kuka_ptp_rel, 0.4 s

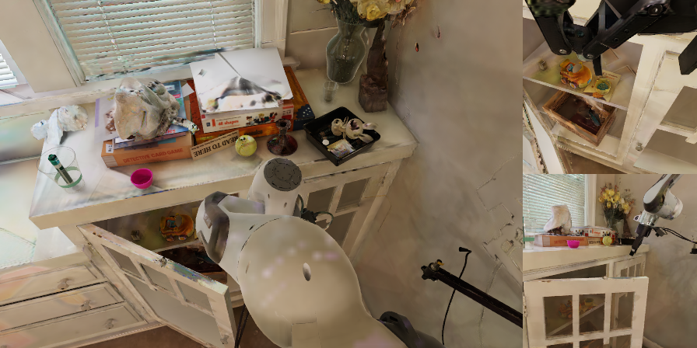R joints -16 9 -5 -131 20 159 -44, 568 -211 -28, 35 0 -94, 10 -99 3, 83. Camera 148 -3 747, 55 -30 -78, -48 -88 0

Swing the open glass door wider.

PTP_REL {A1 2.74, A2 1.51, A3 1.78, A4 -2.48, A5 0.83, A6 4.86, A7 2.72}
GRIP(82.9)
